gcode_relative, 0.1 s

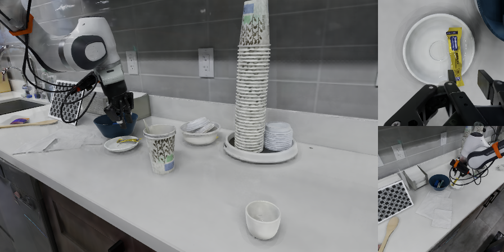R 648 109 89, 21 3 -98, 94 27 21, 36. Camera 138 -575 349, 74 59 -33, 60 -79 -5

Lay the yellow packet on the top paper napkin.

G91 G1 X0.0 Y0.0 Z0.0 A-0.1 B0.1 C0.1 S35.0
